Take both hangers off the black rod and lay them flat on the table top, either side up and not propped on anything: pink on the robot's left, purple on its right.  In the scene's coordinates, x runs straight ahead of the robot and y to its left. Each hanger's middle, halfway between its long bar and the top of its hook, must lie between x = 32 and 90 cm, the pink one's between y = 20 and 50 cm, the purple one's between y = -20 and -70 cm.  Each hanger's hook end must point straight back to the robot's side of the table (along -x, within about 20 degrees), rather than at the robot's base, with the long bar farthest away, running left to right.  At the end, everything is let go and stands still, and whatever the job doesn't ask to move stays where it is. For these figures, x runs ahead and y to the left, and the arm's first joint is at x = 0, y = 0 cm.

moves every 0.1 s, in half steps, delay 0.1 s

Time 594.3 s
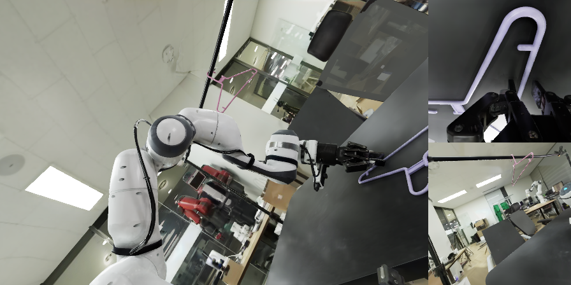C489 R608588403522586455590499543030e526447385

hold
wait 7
R496482502
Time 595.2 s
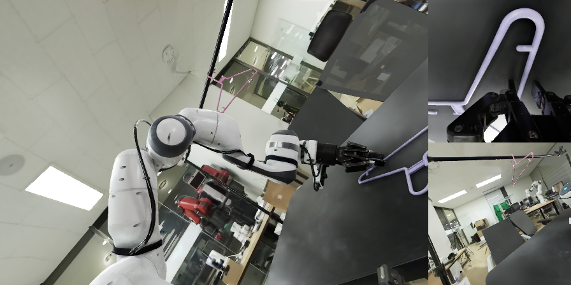C489 R608588403522586455590499543030e526447385

R496462504
R491422504501498502500
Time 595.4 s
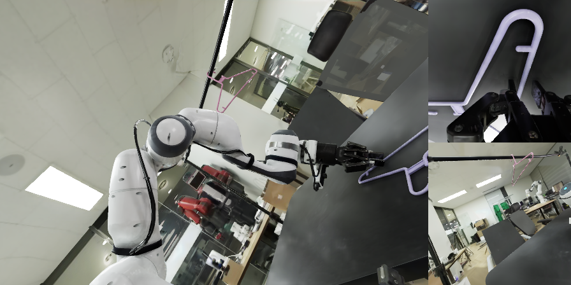C489 R608588404522587455590499543030e526447385

R487388504
R471352487506494513506
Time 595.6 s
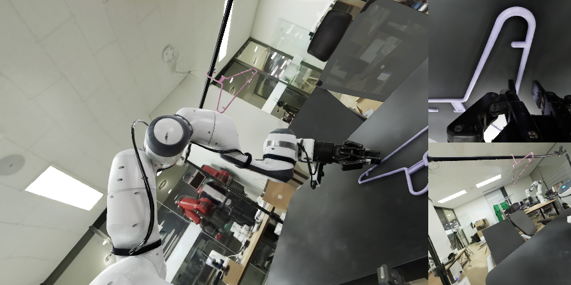C489 R608584405522587456591498542030e524444385

R456328470510490520506
R446314453514488524509
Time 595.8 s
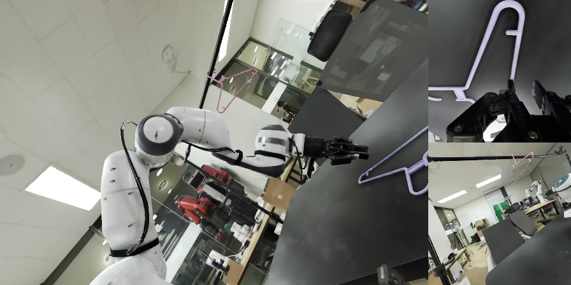C489 R608575406521589458591498542034e521438384

R438308443517484525505
R441306458524480522507
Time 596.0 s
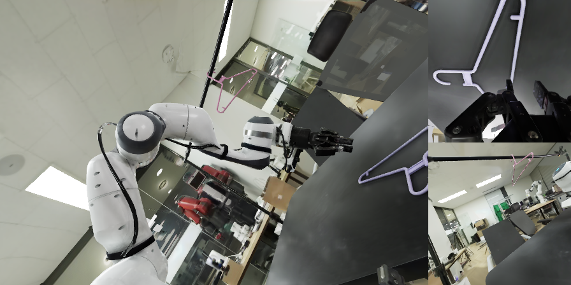C489 R607561404517592464590501543038e515429381

R446308476529476517500
R459312503536472509500
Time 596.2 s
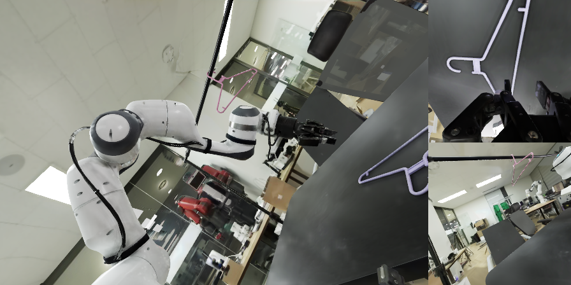C489 R604547402513595472589502546042e506420377

R470316520541470502500
R481322534545466496500
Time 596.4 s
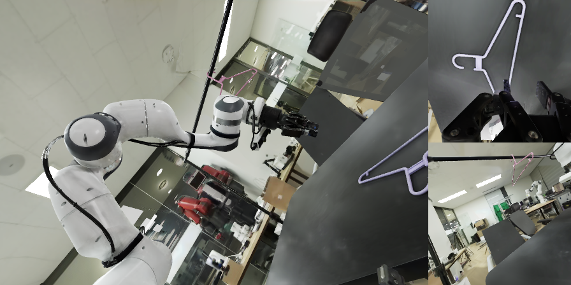C489 R603536402512597480587500550043e499414375

R488326539548464489500
R497334544551464481500
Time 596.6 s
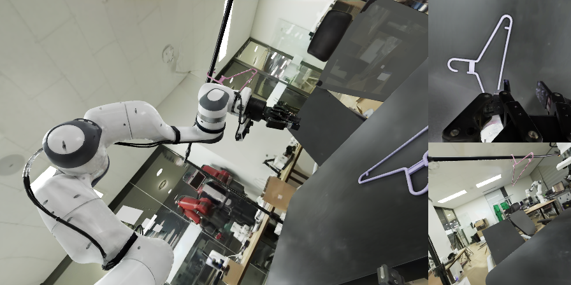C489 R603522406513599495584492554043e490409375

R503340546553462476500
R506356544555464471500
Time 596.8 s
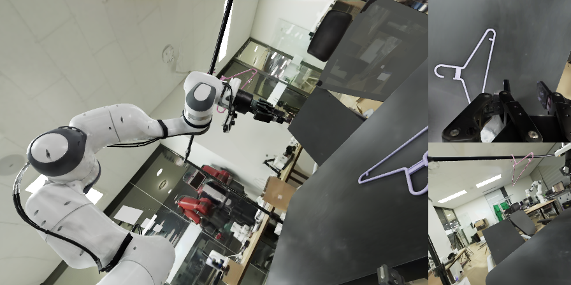C489 R604508410517598512579479558043e483405377

R509370545553464467500
R511388546553464463500
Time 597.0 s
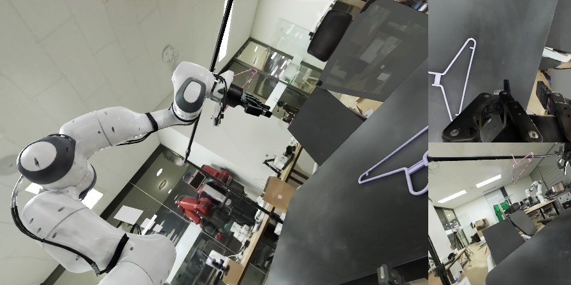C489 R606493416525591534570459559043e476403380

R511400548552464461500
R511408550554464460500
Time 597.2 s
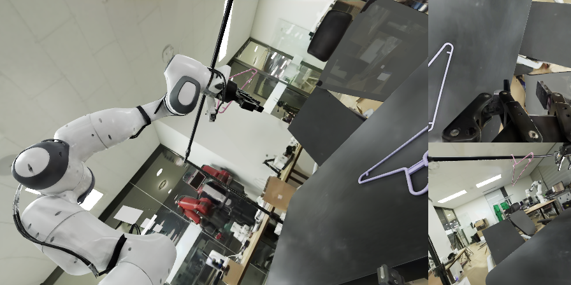C489 R609484419531581549561443556043e473402382

R513410549554466460500
R516406550555466457500
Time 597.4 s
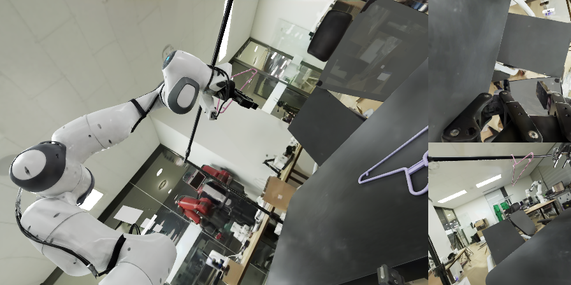C489 R610477423536569562550429550043e472402382

R520400553556466456500
R525394555560464455500
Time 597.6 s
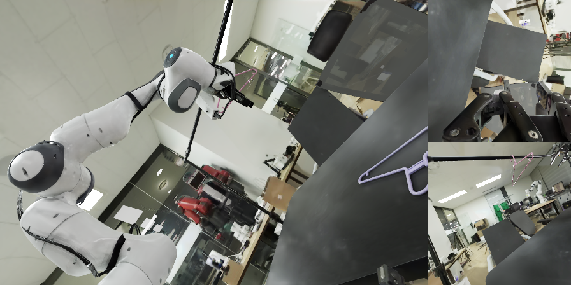C489 R611473425538560571542421544043e472402382

R530392556562464454500
R535396552560464455500
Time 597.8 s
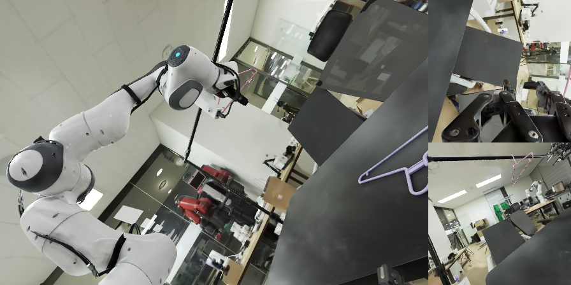C489 R613464430538541583528409532043e473402380

R535400548561466456500
R531414536551472463500
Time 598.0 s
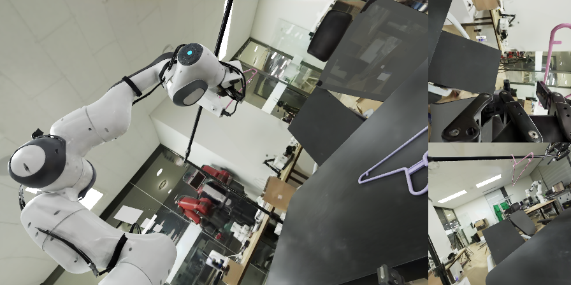C489 R614458434536525590516403520043e477403377

R527428527541476471500
R520446517527484478500
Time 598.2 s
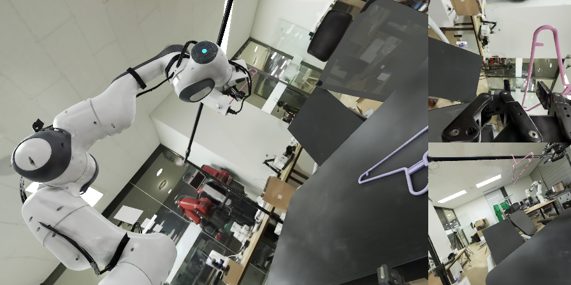C489 R616453436532512594508401509043e481405373

R512456514517488485500
R504462513510490488500
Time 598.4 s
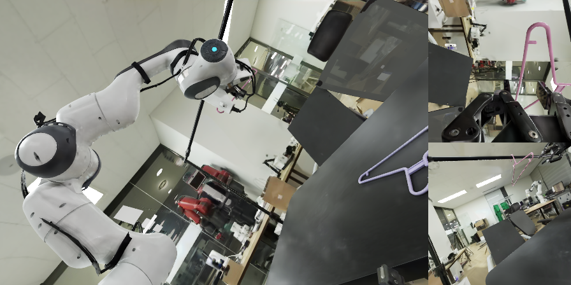C489 R617452436531506595505400505043e484406370

R500466513506490490500
R497468513507490492500
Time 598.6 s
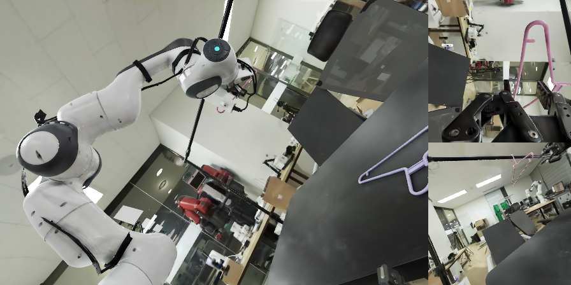C489 R618451437531504595504400503043e485407370

R496472511505492493500
R499480507505492493500
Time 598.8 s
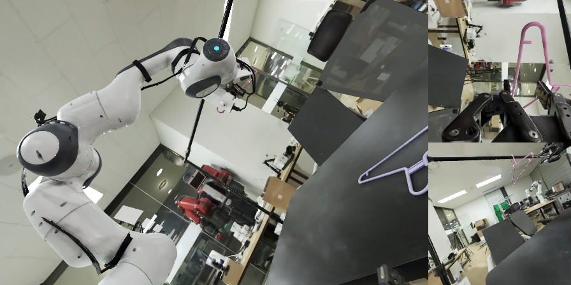C489 R618450437530503595503400502043e485407370

R500488500504496496500
R500496496
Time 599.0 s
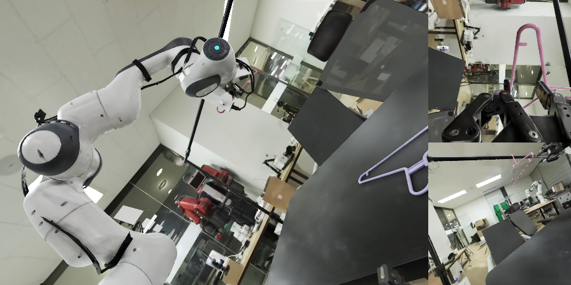C489 R618447439528501596500400501043e486407369

R499502494
R498502496
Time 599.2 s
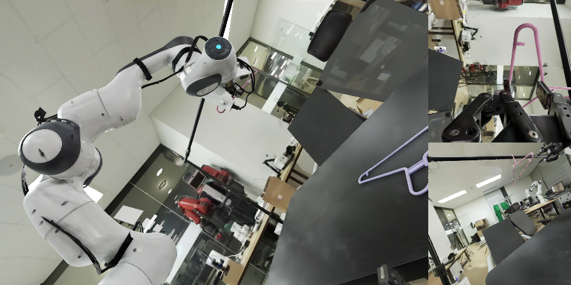C489 R618447438527499596500400499043e487408368

hold
R497502504
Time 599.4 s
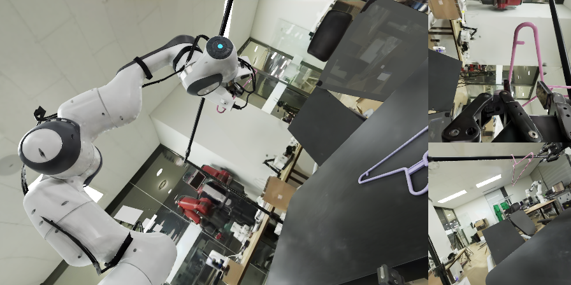C489 R618447438527499596500400499043e487408368

R497502504
hold
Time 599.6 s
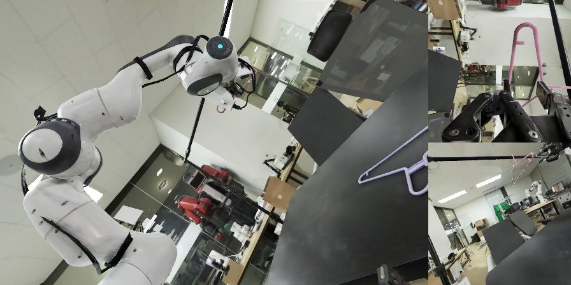C489 R618447438527499596499400499043e487408368

hold
hold
